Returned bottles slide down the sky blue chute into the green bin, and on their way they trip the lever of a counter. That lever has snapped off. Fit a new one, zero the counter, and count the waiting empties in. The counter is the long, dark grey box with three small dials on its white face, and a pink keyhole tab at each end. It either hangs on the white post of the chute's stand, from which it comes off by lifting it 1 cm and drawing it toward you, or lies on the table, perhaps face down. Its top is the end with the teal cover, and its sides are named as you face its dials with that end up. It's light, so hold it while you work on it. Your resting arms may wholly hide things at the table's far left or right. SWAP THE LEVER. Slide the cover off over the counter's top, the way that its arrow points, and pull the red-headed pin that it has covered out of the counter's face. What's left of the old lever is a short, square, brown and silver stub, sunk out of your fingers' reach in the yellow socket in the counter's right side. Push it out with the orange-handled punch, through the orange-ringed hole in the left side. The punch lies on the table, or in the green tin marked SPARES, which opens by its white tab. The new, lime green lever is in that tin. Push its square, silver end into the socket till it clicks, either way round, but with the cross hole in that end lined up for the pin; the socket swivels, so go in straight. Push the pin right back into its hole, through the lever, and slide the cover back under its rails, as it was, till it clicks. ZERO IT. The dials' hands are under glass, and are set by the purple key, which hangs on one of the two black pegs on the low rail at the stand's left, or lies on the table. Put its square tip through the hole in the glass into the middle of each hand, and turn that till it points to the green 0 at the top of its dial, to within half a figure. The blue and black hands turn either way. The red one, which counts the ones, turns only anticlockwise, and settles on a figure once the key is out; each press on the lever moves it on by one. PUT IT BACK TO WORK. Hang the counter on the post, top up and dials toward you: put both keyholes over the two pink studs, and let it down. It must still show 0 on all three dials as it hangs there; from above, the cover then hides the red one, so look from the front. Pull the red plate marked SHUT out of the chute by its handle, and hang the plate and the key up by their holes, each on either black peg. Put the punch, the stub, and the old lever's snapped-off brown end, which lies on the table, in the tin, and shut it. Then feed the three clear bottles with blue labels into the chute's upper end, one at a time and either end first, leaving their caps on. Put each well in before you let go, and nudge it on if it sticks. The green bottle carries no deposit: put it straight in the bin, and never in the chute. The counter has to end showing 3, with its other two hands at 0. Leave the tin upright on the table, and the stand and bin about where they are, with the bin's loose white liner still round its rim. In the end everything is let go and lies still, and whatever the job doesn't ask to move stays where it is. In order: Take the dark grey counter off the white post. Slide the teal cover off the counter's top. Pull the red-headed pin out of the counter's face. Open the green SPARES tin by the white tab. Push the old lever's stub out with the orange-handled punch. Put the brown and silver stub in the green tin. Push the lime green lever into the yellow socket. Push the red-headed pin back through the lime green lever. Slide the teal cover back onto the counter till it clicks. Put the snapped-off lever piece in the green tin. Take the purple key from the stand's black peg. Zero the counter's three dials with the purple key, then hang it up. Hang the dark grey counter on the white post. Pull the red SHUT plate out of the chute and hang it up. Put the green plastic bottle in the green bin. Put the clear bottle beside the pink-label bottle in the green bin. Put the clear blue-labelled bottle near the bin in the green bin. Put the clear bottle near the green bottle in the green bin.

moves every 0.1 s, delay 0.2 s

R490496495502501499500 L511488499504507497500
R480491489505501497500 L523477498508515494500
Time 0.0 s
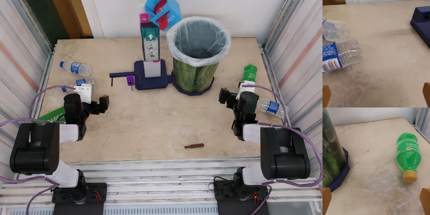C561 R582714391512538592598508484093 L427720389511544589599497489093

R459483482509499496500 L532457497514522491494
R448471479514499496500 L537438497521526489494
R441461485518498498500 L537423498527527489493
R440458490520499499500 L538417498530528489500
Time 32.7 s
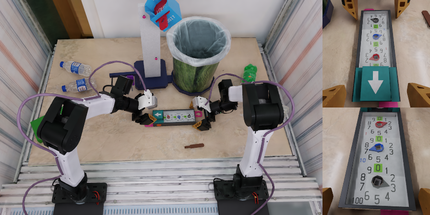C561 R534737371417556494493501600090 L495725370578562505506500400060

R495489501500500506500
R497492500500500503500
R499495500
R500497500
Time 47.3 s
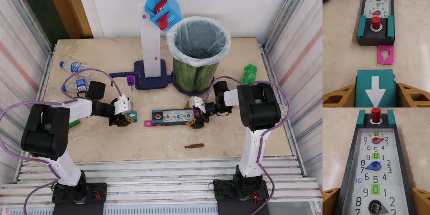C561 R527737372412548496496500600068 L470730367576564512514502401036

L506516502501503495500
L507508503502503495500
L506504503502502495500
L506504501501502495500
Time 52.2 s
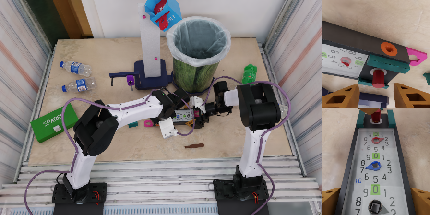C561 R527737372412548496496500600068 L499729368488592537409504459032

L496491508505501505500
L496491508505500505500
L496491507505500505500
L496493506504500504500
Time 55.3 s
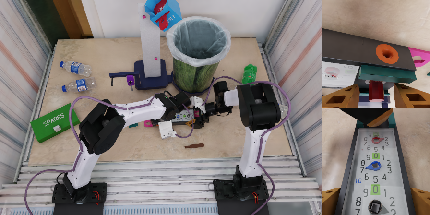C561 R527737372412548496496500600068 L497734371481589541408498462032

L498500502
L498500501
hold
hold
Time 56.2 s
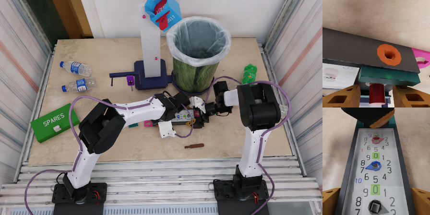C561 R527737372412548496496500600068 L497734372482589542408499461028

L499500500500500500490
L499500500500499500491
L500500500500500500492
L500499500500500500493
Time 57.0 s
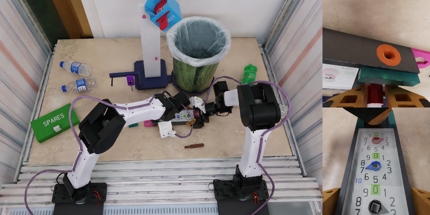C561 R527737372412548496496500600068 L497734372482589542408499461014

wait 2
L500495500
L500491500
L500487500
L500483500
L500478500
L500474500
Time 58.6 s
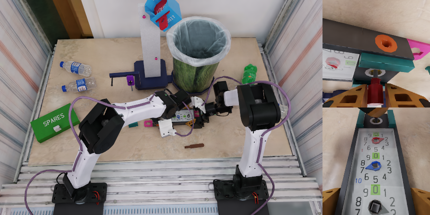C561 R527737372412548496496500600068 L497731372480589541408497461014

L501479500
L502485501
L501494501
hold
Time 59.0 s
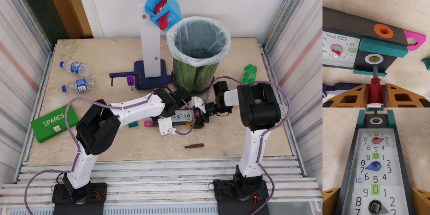C561 R527737372412548496496500600068 L497726371481589542408499461014

L500503500
L501503500
L501503500
L500503500
L500503500
L500503500
L500503500
L500503500
L500503500
L502503489493498492500
L503503478486496484500
L500500467480492475500
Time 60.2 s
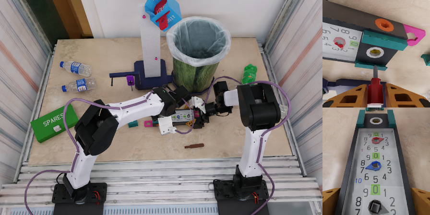C561 R528737372412548496496500600068 L497725372482589542408499461014

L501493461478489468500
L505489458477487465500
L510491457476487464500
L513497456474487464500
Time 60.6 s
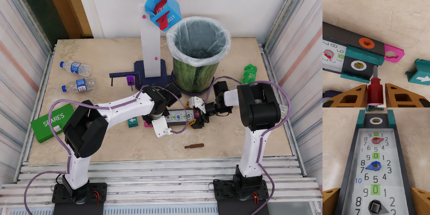C561 R528737372412548496496500600068 L492725363494596526412506454014

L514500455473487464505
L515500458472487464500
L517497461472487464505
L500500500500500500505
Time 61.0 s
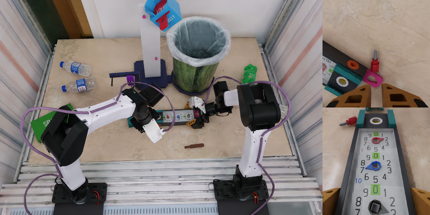C561 R528737372412548496496500600068 L489725351518598505423517439006

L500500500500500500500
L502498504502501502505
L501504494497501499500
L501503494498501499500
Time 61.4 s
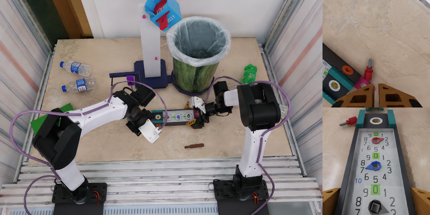C561 R528737372412548496496500600068 L488725349528596500429521433000

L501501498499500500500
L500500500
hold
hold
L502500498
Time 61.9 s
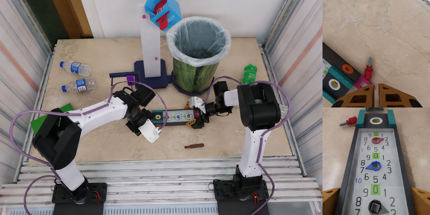C561 R528737372412548496496500600068 L487725350527596501429521433000

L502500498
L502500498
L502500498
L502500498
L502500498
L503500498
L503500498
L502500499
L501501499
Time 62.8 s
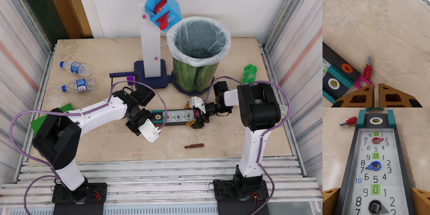C561 R528737372412548496496500600068 L487725350527596501429520432000

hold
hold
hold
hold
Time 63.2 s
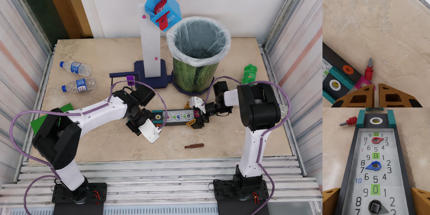C561 R528737372412548496496500600068 L488725349528596500429520433000

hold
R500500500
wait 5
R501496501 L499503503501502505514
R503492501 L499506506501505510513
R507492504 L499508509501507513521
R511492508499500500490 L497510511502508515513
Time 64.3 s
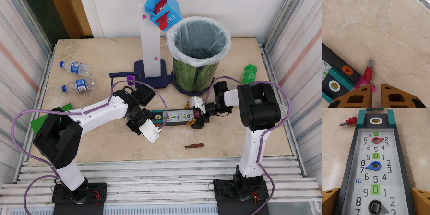C561 R528737372412548496495500600068 L488725350527596499428519433009

R514492514 L497510509502508516514
R514492519 L498509508502509516507
R510493519501502502490 L497507504502507513500
R508494520502503503490 L495506503503506512500
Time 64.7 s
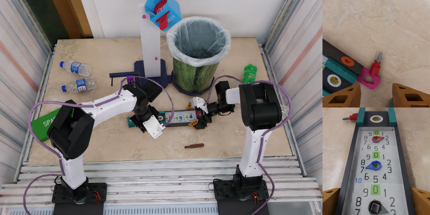C561 R531737371414550493494502600068 L490728355517599497423512437030

R507494521503503504490 L494505502502506511500
R507495523503503504490 L497505504503506511500
R506495522503503504490 L497505502502505509500
R504498521503504504490 L495504499502503508500
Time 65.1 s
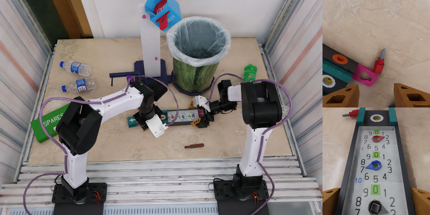C561 R533737372414551493493502600068 L490729357510599498419506441032

R503501519503504504490 L494503497501502506500
R503504519503504504490 L495502497502502505500
R503503519503504504490 L495502497502502505500
R503503519503504503490 L496502497502502505500
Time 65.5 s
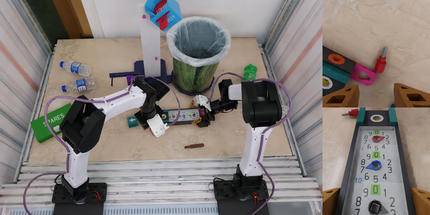C561 R534737373414551492492502600068 L491730358507600498418504443032

R502503519503504503490 L496502497501502504500
R502503519503504503490 L496502498500501503500
R502503519503504503490 L497501499
R502503519503504503490 L498501499
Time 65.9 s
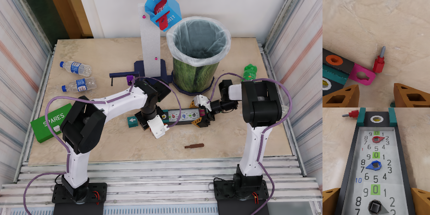C561 R534737373414550492492502600068 L490730358504600499417503444032

R502503519503504503490
R502503519503504503490
R502503519503504503490
R502503519503504503490
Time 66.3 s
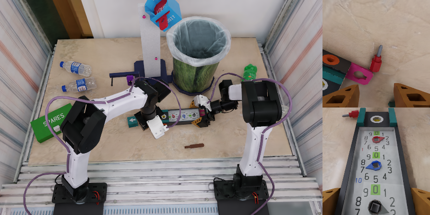C561 R534737373413550492492502600068 L489730358502600499417501444032

R502503519503504502490
R502503519503504502490
R502503519503504502490
R502503519503504502490 L500500500500506499500
R502503519503504502490 L500500500500512499500
R502503519503504502490 L500500501499517499500
R502503519503504502490 L500500501499519499500
R502503519503504502490 L500500501498518499500
R502503519503504502490 L501499501499516499500
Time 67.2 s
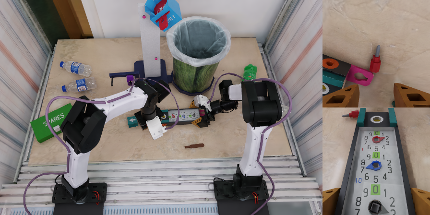C561 R534737373413550492492502600068 L489730357502600499412501453032

R502503519503504502490 L502498501499511498500
R502503519503504502490 L502498500499507498500
R502503519503504502490 L502498500499503498500
R502503519503504502490 L502498500
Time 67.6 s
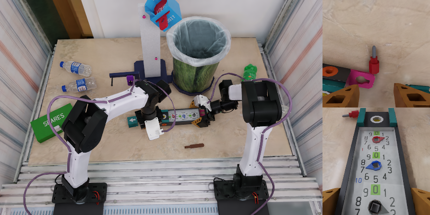C561 R534737373413550492492502600068 L489731357501600498406500467032

R502503519503504502490 L502498500
R502503519503504502490 L501498500
R502503519503504502490 L502498500
R502503519503504502490 L502498500
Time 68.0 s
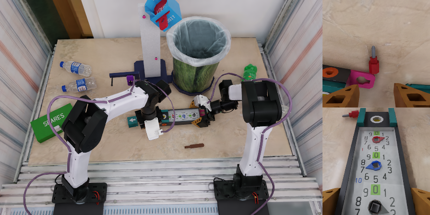C561 R534737373413549492492502600068 L489731357501600498405500469032

R502503519503504502490 L501498500
R502503519503504502490
R502503519503504502490
R502503519503504502490
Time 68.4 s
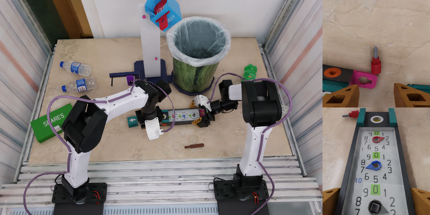C561 R534737373413549492492502600068 L490730357502600497405501469032

R502503519503504502490
R502503519503504502490
R502503519503504502490
R502503519503504502490
R503499514502503502490
R505494509500502501490
R506491506
R506487503500501500490
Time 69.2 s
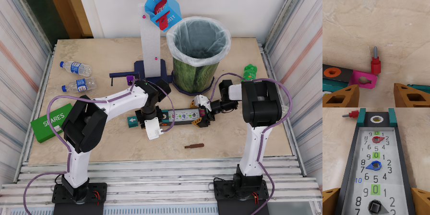C561 R534737373413550492492502600068 L490730357503600497405502469032

R508486504501501500490
R511486505502502500490
R514486508503502501490
R515487511504503501490
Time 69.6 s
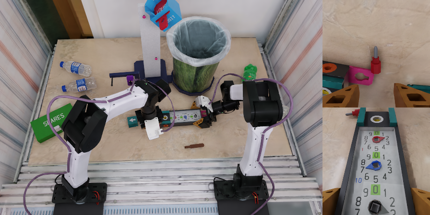C561 R536737371414550491492503600068 L490730357503600497405502469032

R512487513504503501490
R507487514504503502490
R504487515504503502490
R503491516504503502490
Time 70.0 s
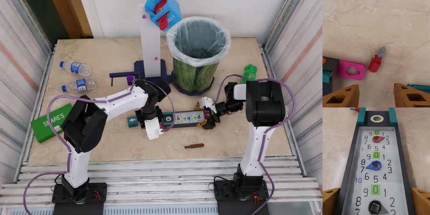C561 R539737370414550491492503600068 L490730357503600497405502469032

R502494516504503502490
R502496517504503502490
R502499517504503502490
R502502517504503502490
R502504517504503502490
R501504517504503502490
R501503517504503502490
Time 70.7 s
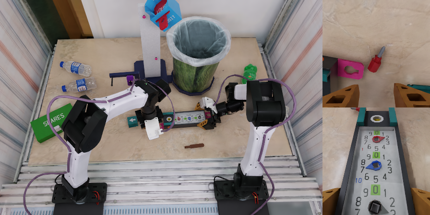C561 R540737370414551491491503600068 L490730357503600497405502469032

R501503517504503502490
R502503517504503502490
R501503517504503502490
R501503517504503502490
R501503517504504502490
R501503517504504502490
R501503517504503502490
R501503517504503502490
R501503517504503502490
R501503517504503502490
R501503517504503502490
R501497517504503501490 L500493500500499501500
R501491516504503501490 L500487500500497501500
R501485516504503501490 L500486501499486502500
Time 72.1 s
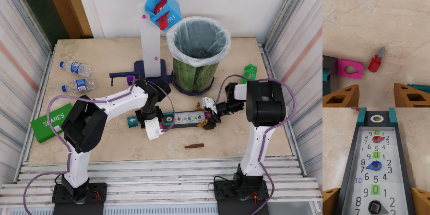C561 R540737370414550491491503600068 L490730357503600497405501469032

R501479516504503501490 L503485503500476502500
R500473516504503501490 L504488504501467503500
R500468516505503501490 L503492504500462505500
R500469517505503501490 L502495503500460506500
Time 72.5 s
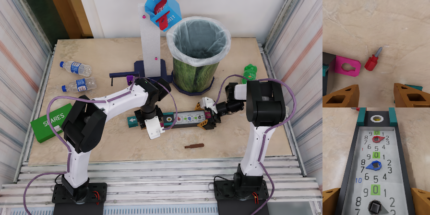C561 R540737370414551491491503600068 L489728356501600495409499458032

R499472517505503502490 L502498504500459507500
R498474518505504504490 L501503502499458509500
R497475519505504504490 L501506502498457509500
R497480518506504504490 L501508503498457510500
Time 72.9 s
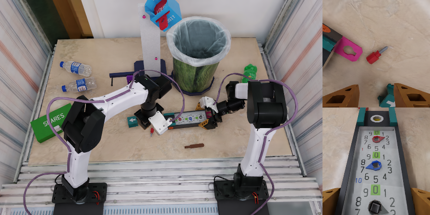C561 R541736369416554490491504599068 L489725357500600494431496428032

R497485519506504504490 L501508502498458510500
R497492518506503505490 L501508503498458510500
R496497518506503505490 L501508502498458510500
R496501518506503505490 L501508502498458510500
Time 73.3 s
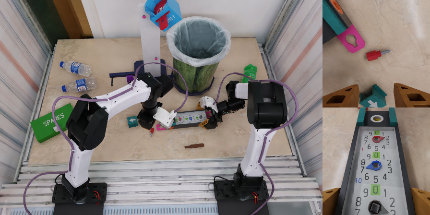C561 R541735369417555490491505599068 L489724357497600491465490407032

R496504518506503505490 L502508502498458509500
R496508518506503505490 L502508501498458509500
R496510518506503505490 L503508502498457509500
R496508517506503505490 L503508502497457509500
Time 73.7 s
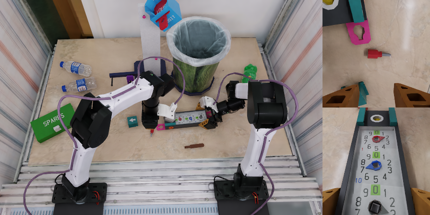C561 R541736369417555490491504600068 L489724357494599488503488401032

R496505516506503505490 L503508503497456508500
R496504516506503505490 L503508502496456508500
R496504516506503505490 L503508501496456508500
R496504516506503505490 L505508501496457508500
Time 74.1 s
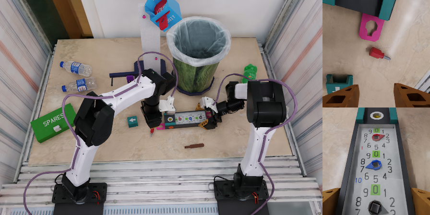C561 R541737370417554490491504600068 L489724357492598484542489410032

R496504516506503505490 L505508501496457508500
R496504515505503505490 L505508502496457508500
R497504515505502505490 L505508502496457508500
R497504514505502505490 L505509502496458508500
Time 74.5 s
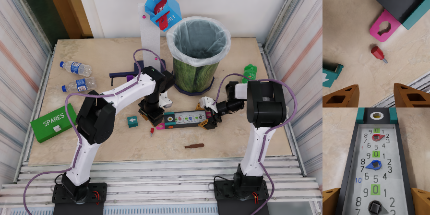C561 R541737370416554491492504600068 L489724358493598480574492434032

R497504515506502504490 L505509502495460507500
R497504515506502504490 L505510502496468506500
R497504515506502504490 L505510502496475505500
R497504515506502504490 L506515500496483503500
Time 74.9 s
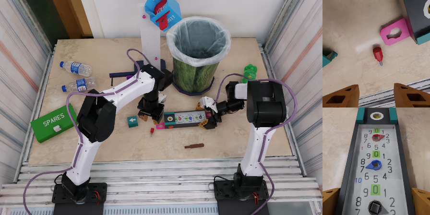C561 R541737370416554491492504600068 L490724358496597476594496466032

R497504514506502504490 L507520498497489502500
R497504513506501503490 L506519499497493502500
R498504512505501502490 L505519500498495502500
R498504512505501502490 L506518501498497501500
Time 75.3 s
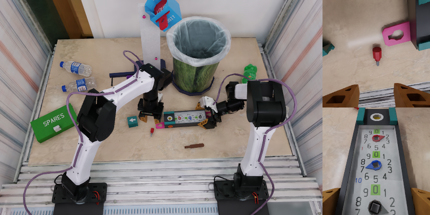C561 R540737370415552492493504600068 L490724358497596473598498481032

R498504512505501502490 L506517502
R498504512505501502490 L506517502
R498504512505501502490 L506517502
R498504512505501502490 L506514502
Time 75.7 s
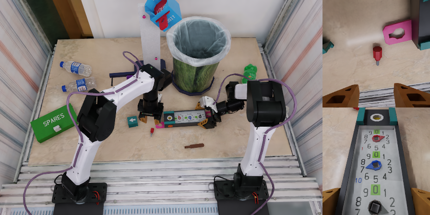C561 R540737371415552492493504600068 L490725357497596472599498483032

R499504512505501502490 L506507503
R499504512505501502490 L504501503
R498504512505501502490 L503500503
R498504512505501502490 L502499502
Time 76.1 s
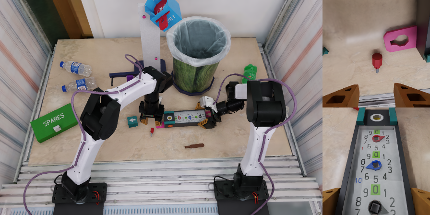C561 R540737371415552492493504600068 L490729357496595470599499485032

R499504512505501502490
R499504511505501502490
R499504512505501502490
R499504507506501501490 L501505500501500500500
R500504503507500500490 L501510499502500499500
R500504503507500500490 L500515497
R500504504506500499490 L498518494
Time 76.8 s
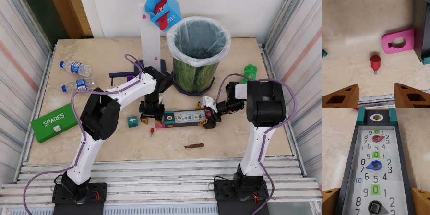C561 R540737371415552492493503600068 L491729358498596472599498485032

R500503504505500499490 L498516493
R500503504504500499490 L500515494
R500503504504500499490 L500510494502501500500
R500503504504500499490 L501508494
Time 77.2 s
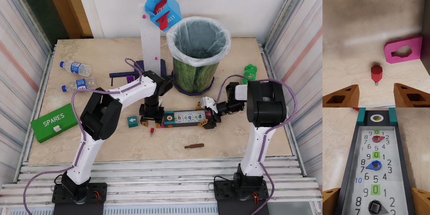C561 R540737371414551493493501600068 L491735357498596472599498486032

R500503504504500499490 L500507495
R500503504504500499490 L499508494
R500503504504500499490 L498505495
R500503504504500499490 L498505495
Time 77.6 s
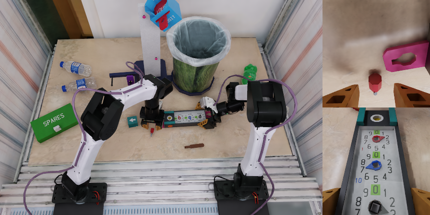C561 R540737371414551493493501600068 L491738356498596472599498486032

R500503504504500499490 L499506495
R500503504504500499490 L498508494
R500503504504500499490 L498506494
R500503504504500499490 L498504495
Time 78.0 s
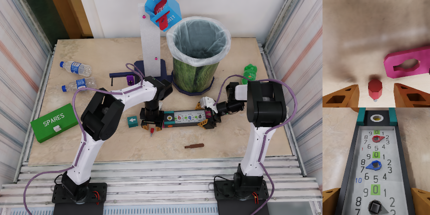C561 R540737371414551493493501600068 L491740356498596473599498486032

R501503504504500499490 L498502495
R501503504504500499490 L497502495
R500503504504500499490 L497502494
R500503504504500499490 L497501494
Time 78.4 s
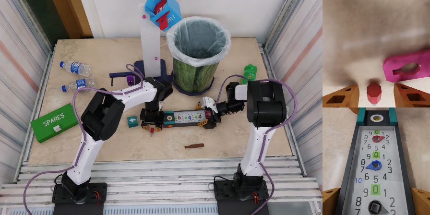C561 R540737371414551493493501600068 L491741356499596474599497486032

R500503504504500499490 L497501495
R500503504504500499490 L497501495
R500503504504500499490 L497501495
R500503504504500499490 L497501495
R500503504504500499490 L497501497
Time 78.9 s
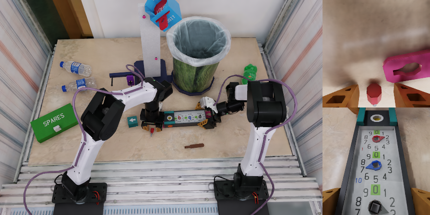C561 R540737371414551493493501600068 L491741356499596474599497486032

R500503504504500499490 L497500499
R500503504504500499490 L498501500
R500503504504500499490 L498501500
R500503504504500499490 L498500500
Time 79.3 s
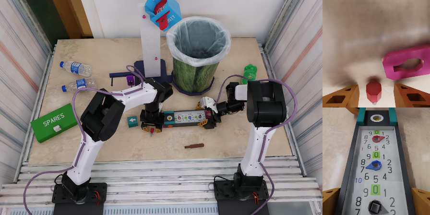C561 R540737371414551493493501600068 L491741355498596473599498485032

R501503504504500499490 L498500500
R501503504504500499490
R500503504504500499490
R500503504504500499490
R500503504504500499490
R500503504504500499490 L499500499500500501495
R500503504504500499490 L499500499500500501495
R500503504504500499490 L499500500499500500490
R500503504504500499490 L500500500499500500490
R500503504504500499490 L501500500499500499490
R500503504504500499490 L502500500499500499490
